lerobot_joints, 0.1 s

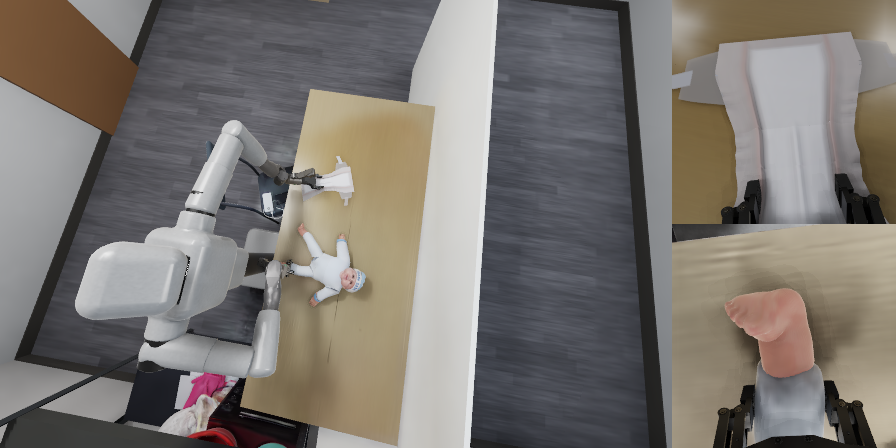R joints 77 7 -123 -100 -14 16 58, 225 17 34, 0 0 -100, 8 100 0, 53. L joints -23 81 98 -88 -99 -43 14, 308 551 21, 79 26 -56, 31 -95 -1, 58. Camera 474 131 1166, -3 15 -99, 99 16 0
{"right_j1.pos": 76.6, "right_j2.pos": 6.7, "right_j3.pos": -123.0, "right_j4.pos": -99.9, "right_j5.pos": -14.1, "right_j6.pos": 16.2, "right_j7.pos": 57.6, "right_grip.pos": 74, "left_j1.pos": -23.4, "left_j2.pos": 81.4, "left_j3.pos": 98.3, "left_j4.pos": -88.0, "left_j5.pos": -99.0, "left_j6.pos": -42.6, "left_j7.pos": 14.2, "left_grip.pos": 80}

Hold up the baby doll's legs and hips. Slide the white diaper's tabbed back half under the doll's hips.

{"right_j1.pos": 76.6, "right_j2.pos": 6.7, "right_j3.pos": -123.0, "right_j4.pos": -99.9, "right_j5.pos": -14.1, "right_j6.pos": 16.2, "right_j7.pos": 57.6, "right_grip.pos": 41, "left_j1.pos": -23.3, "left_j2.pos": 81.2, "left_j3.pos": 98.3, "left_j4.pos": -88.0, "left_j5.pos": -98.9, "left_j6.pos": -42.8, "left_j7.pos": 14.4, "left_grip.pos": 85}
